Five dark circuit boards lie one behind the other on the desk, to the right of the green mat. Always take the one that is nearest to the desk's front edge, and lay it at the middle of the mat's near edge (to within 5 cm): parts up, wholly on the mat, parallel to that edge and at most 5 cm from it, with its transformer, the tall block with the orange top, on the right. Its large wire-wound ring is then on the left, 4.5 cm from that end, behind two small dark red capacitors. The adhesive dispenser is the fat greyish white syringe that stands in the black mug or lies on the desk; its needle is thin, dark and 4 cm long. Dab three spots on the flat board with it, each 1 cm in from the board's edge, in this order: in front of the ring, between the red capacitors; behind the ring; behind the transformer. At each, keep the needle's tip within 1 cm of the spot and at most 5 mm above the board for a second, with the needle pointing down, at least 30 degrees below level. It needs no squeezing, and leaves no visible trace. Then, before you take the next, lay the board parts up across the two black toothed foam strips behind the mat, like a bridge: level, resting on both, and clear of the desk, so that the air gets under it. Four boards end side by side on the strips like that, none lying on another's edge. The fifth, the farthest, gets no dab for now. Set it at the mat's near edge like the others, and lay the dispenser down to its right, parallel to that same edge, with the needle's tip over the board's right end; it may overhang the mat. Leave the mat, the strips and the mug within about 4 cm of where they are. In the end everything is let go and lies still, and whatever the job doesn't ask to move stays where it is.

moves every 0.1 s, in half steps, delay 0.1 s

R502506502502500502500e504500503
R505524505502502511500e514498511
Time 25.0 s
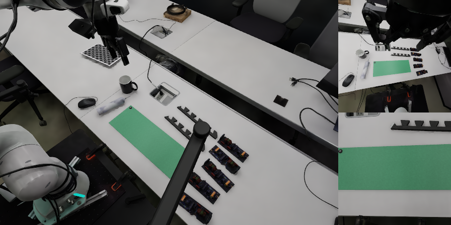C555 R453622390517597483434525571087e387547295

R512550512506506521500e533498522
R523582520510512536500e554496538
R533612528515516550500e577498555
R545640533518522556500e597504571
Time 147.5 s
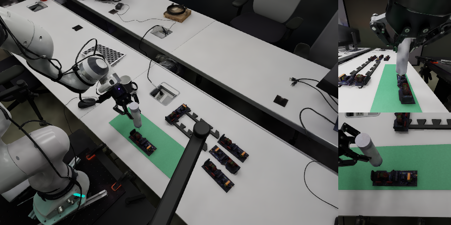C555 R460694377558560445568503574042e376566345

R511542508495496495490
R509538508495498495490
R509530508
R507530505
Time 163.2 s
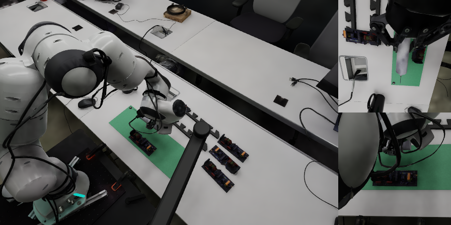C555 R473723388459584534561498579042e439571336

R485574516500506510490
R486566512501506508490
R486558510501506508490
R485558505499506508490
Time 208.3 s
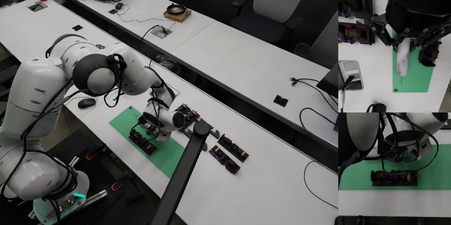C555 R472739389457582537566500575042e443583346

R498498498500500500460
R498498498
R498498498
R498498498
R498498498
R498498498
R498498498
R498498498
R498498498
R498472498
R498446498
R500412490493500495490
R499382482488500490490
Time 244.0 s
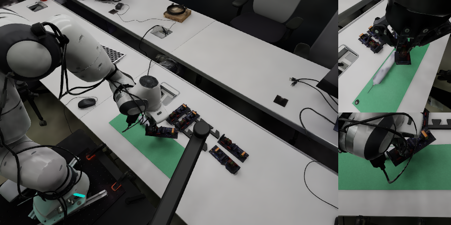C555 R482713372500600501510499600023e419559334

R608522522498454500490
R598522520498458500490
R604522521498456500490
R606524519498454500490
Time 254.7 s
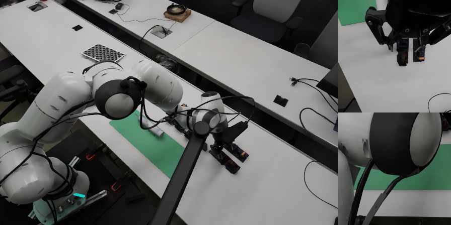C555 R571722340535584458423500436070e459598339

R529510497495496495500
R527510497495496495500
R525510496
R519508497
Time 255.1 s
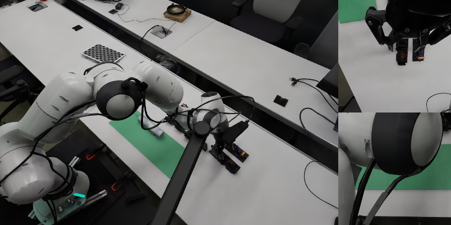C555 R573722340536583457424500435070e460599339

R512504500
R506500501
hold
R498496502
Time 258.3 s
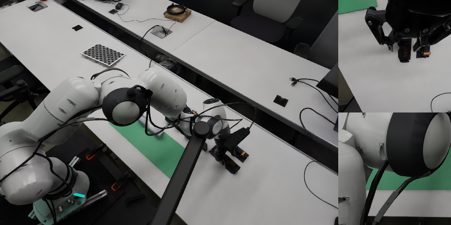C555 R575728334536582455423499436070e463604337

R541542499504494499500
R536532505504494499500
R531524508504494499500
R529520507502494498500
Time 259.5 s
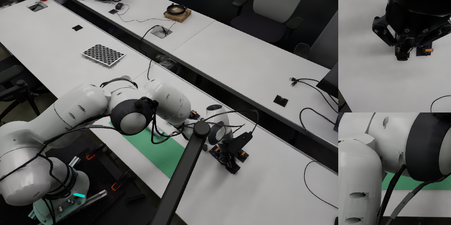C555 R581735333538582457425500434025e466612335

R496498499500502502478
R496498499500502502478
R496498499500502502478
R496498499
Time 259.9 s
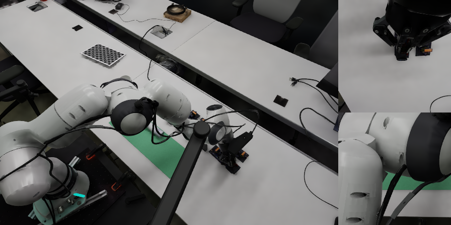C555 R581735333538582457425500434023e466612335

R496498499
R496498499
R496498499
R492472497
R491446494
R486410489
R481378484
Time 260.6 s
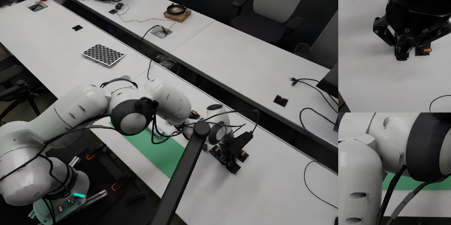C555 R582733334538582458425501434023e466611335

R471368479
R462370475
R456404476497504506490
R455440478497504506490
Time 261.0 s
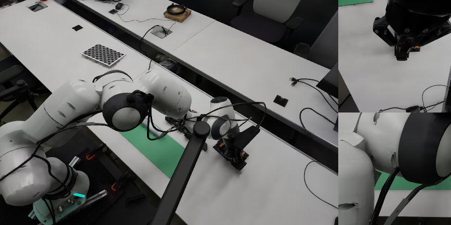C555 R584719333540582459425503434023e464602333

R457468482495502505490
R458482486495502505490
R463484489495502503490
R469480492
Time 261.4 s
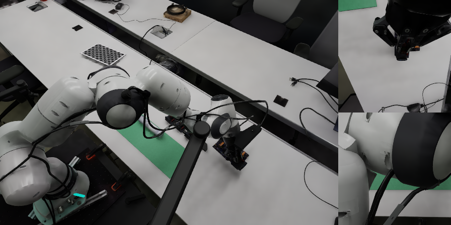C555 R582715332538583459425502434023e463598333

R473478491
R477482490
R484490487
R492498488
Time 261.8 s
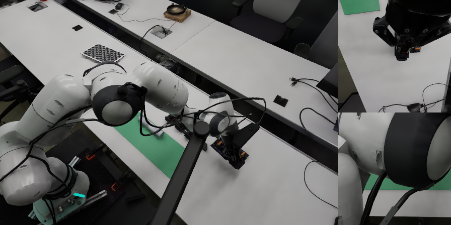C555 R579713332538583458425501434023e461594333

R497504493
R502506498
R506506501
R508504503
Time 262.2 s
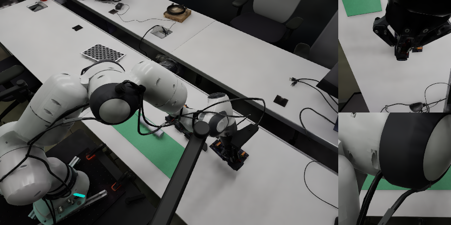C555 R578712331537582457424500435023e460593333

R508504503
R508504501
R508504501
R508504501
R508504501
R508504501
R508504501
R508502503
R506502503
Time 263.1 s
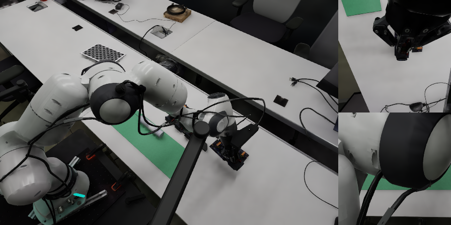C555 R578712331537582457424500435023e460593333

R504502501
hold
hold
hold
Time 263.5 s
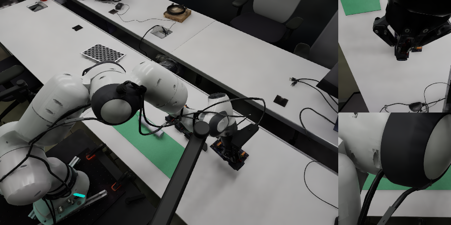C555 R579713331538582457424500435023e461594333

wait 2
R496500501502502500490e500498500
R485502505506510501490e496494501
R470508511512522500490e491488502
R446514519520536500490e484480507
R418520528528550501490e478472510
R390524535534562504490e469460513
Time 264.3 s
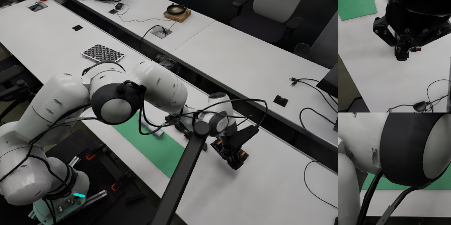C555 R577714332535584458418506444023e460594334

R365524540540574505490e461448511
R343518545541586508490e453436510
R323512547543598508490e446426506
R306508552543606512490e440420503
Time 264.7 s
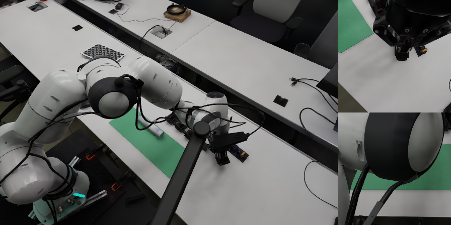C555 R563721339521591464403514479023e457592337

R291504555542614514490e437416499
R280502559540620517490e434414496
R271496562535624521490e432414492
R265490565530628526490e429414487
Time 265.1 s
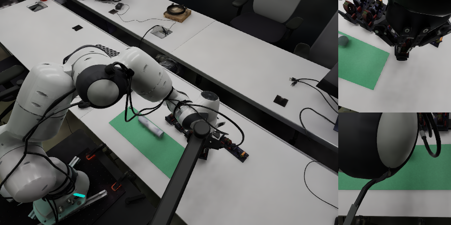C555 R537725348500597478408509539023e450585339

R264484567525630529490e430416483
R267476565521628532490e429418477
R273470562516626535490e430420473
R280464557511624539490e430422469
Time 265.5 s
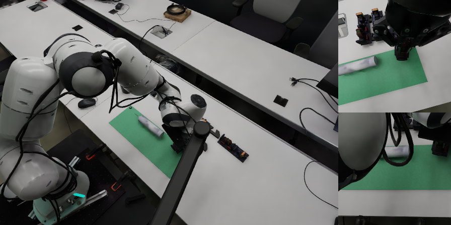C555 R507727359479598497451492587023e443577340

R291458553507618540490e433426465
R306454548505612542490e436430462
R319452542503604541490e440434461
R334452539501596541490e442440461
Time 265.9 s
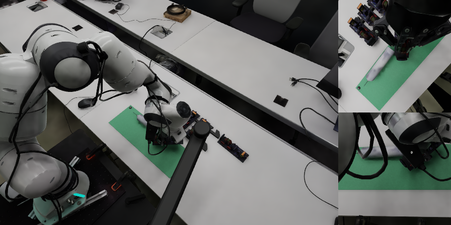C555 R481726367465592516511487599023e435571340

R354454532499584538490e448444460
R374454524498574534490e454450461
R395456517499562530490e460456462
R416460513500548524490e466460463
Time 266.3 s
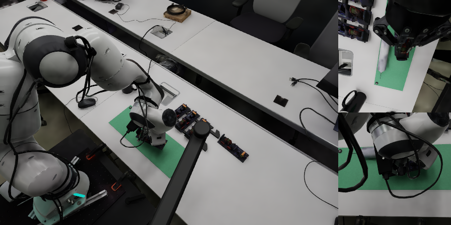C555 R463723372459586530552495585023e430566338

R437464509501534516490e472466466
R457468504502522511490e479472470
R467472502503514507490
R473474503503508505490
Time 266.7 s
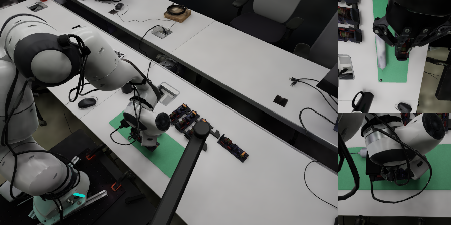C555 R456721373458584535564500576023e428564336

R475476502504506503490
R475478502504506503490
R477480502504504503490
R484484501
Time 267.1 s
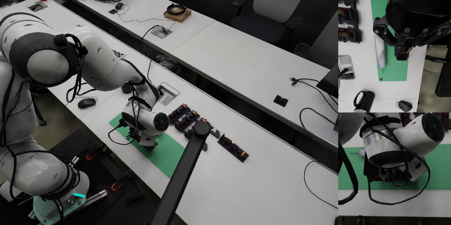C555 R455720374458583537566501575023e427563335

R492490501
R498496502
hold
R504506501
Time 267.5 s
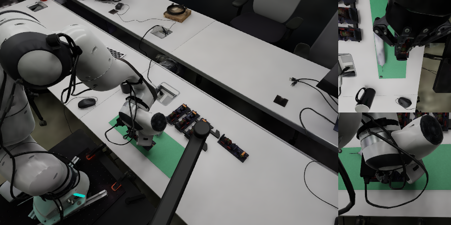C555 R453718374457582538567500574023e425561333

R504508501
R504508501
R504506501
R504506499
R504506499
R504506499
R504506499
R504506501
R504506501
R504504501
R504504501
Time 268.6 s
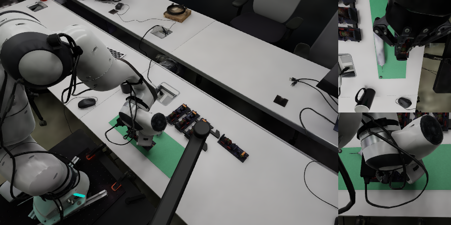C555 R453718374457582538567501574023e425561333

hold
hold
hold
hold
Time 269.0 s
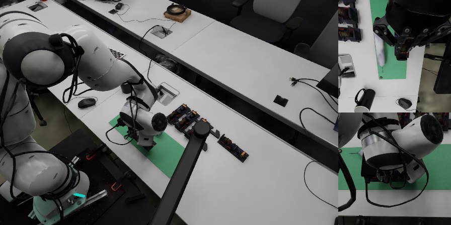C555 R453719374457582537567501574023e426562334

hold
R498520500
R498542502
R498558502
R500570498
R505570497
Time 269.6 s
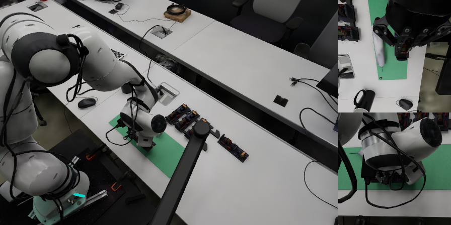C555 R452722374457582538567501574023e427564337

R509564498
R511554498
R511546498
R511534498
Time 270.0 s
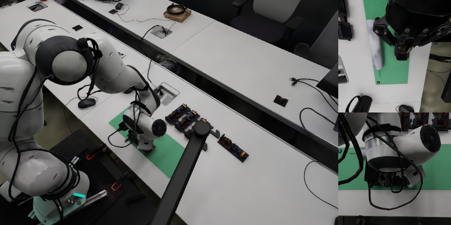C555 R452731374457582537567502574023e431570343

R509524498
R509514498
R507508497
R509506498
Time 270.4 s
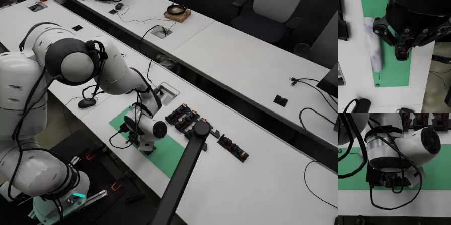C555 R452734375456582537567502574023e433573345

R509504496
R507504495503500496540
R507504495503500496540
R507504495502500498540
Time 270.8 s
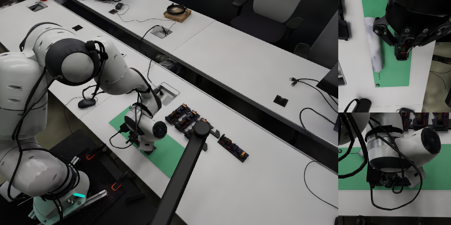C555 R452734375457582538567501574028e433573345

R503504494500498498532
R501504496498498498523
R498504498498498500514
R496504499498500500505
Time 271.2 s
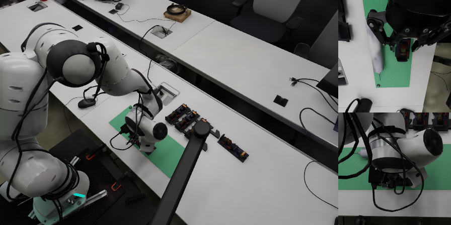C555 R453735374458582538567500574063e434573344

hold
hold
hold
hold
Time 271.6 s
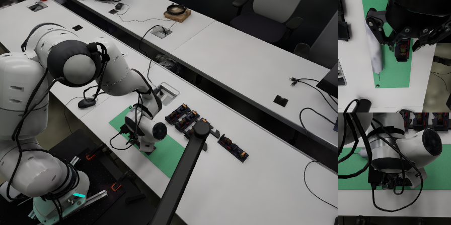C555 R453735374458582538567500574066e434573344

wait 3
R502480502
R504462503
R514446515500500500510
R524432525500498500510
R537432541500496502507
R547440553
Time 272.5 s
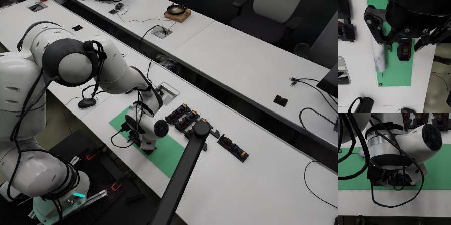C555 R456731377459583538567499574076e433572343

R540454550
R534470545499496506500
R528482536499496506500
R527490529497496506500
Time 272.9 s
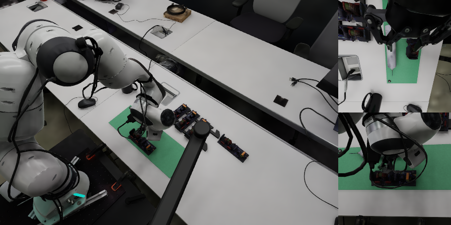C555 R463726385460583539566498575075e432570342

R522498522497496508500
R516502515497496508500
R512504510497496508500
R511506508497496508500
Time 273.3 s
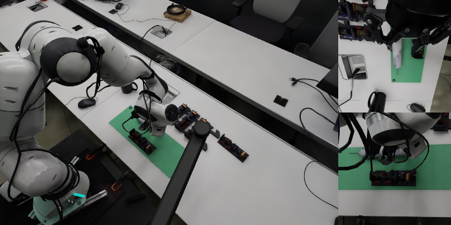C555 R467725390460583539566497575075e432572343

R511504508497496508500
R511502508497496508500
R511502506497496508500
R508502503497496508500
